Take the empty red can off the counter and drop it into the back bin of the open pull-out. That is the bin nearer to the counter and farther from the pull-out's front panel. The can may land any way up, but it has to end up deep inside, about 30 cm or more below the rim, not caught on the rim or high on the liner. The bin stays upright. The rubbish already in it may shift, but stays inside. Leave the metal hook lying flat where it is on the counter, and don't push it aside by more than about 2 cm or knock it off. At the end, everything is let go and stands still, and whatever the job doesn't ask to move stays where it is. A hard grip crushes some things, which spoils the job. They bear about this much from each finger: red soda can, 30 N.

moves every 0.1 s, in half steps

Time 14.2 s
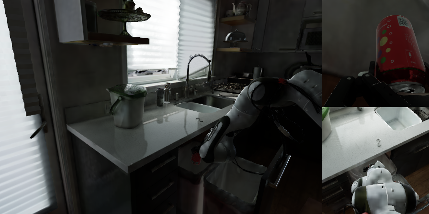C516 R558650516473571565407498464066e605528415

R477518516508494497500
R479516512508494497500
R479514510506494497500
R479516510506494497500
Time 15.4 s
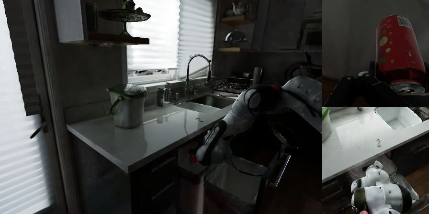C516 R555654519472570566408499462066e603535416

R494502499
hold
hold
hold
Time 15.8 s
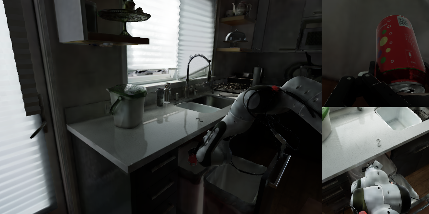C516 R554654519472570566408501460066e602535416

hold
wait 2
R500500498500502502519
R500500498500502502519
R500500498500502502517
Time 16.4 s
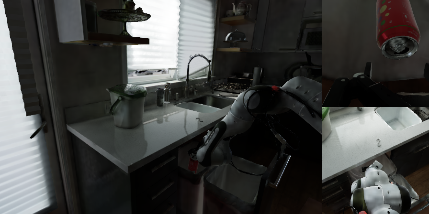C516 R554654519472570566408500461081e602535416

R500500498500500500509
hold
hold
hold
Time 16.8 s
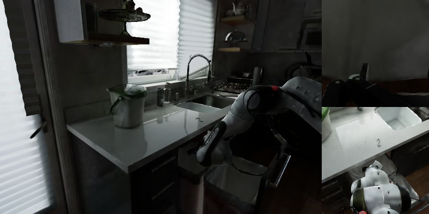C516 R554654519472570566408500461085e602535416

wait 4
R517482487
R530464473
R552436453496500498500
R569410434490502497500
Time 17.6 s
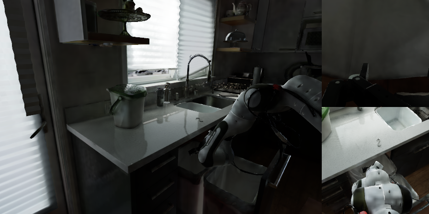C516 R557651517472569567408501461085e604531415

R581384419475504492500
R586366406463506487500
R563394416465504489500
R563390414459506487500
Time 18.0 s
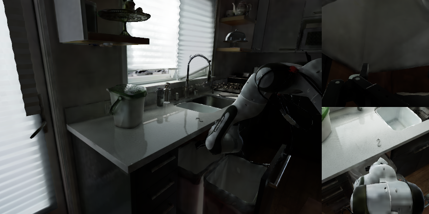C516 R566637511476577559408501462085e608512409

R563394410452508484500
R565386412448510482500
R559370417448510482500
R542366424455510486500
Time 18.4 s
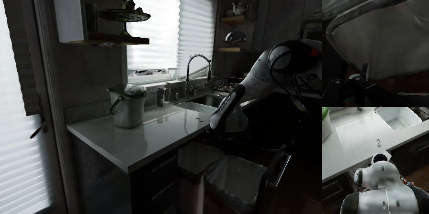C516 R575623504487591540406502465085e610494397

R528374431459508489500
R513398445469506493500
R507418461475504494500
R500450476484502495500
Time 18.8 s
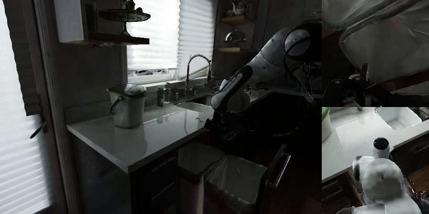C516 R578607498492596526405501468085e612485386

R497474486490500497500
R495490490
R495496492
R493496493
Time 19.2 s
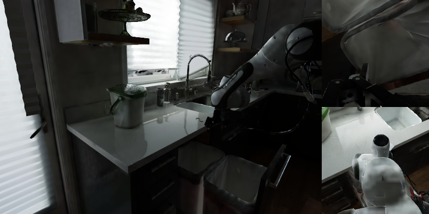C516 R579606497493597524405501468085e613484385

R493494493
R494494495
R496492498
R498494498
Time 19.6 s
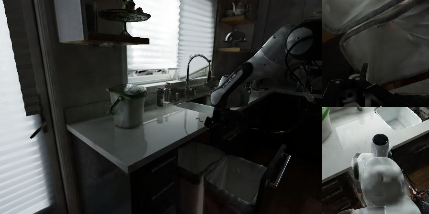C516 R578606496493597523405501468085e612484385

R500496498
hold
hold
hold
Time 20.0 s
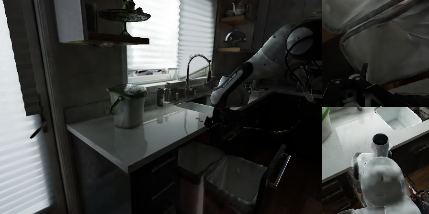C516 R578605496493597523405501468085e612484385

hold
hold
hold
hold
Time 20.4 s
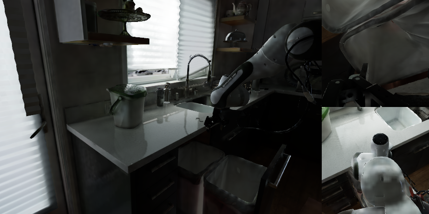C516 R578605496493597523405501468085e612484385

hold
hold
hold
hold
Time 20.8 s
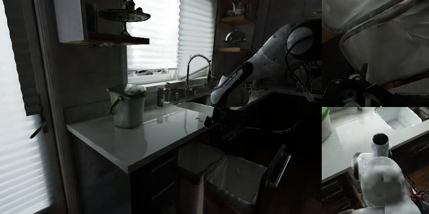C516 R578605496493597523405501468085e612484385

done
